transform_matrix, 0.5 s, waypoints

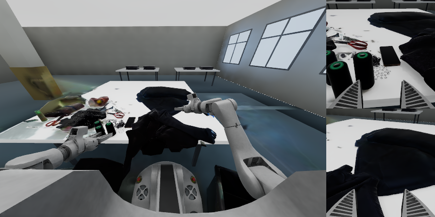R 449 -117 187, 79 39 -47, 44 -90 0, 81. L 205 415 121, 88 -8 -46, -9 -100 0, 69. Base. Camera -238 26 576, 87 0 -50, 0 -100 0
right matrix: 0.425 0.445 0.788 0.449 0.211 -0.896 0.391 -0.117 0.880 0.000 -0.475 0.187; gripper: 0.081
left matrix: 0.460 -0.091 0.884 0.205 -0.040 -0.996 -0.081 0.415 0.887 0.002 -0.461 0.121; gripper: 0.069
base: 0.000 0.000 0.000

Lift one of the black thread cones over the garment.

right matrix: 0.349 0.755 0.556 0.393 0.391 -0.656 0.645 -0.030 0.852 -0.008 -0.524 0.234; gripper: 0.082
left matrix: 0.465 -0.171 0.869 0.244 -0.068 -0.985 -0.158 0.518 0.883 0.015 -0.469 0.093; gripper: 0.068
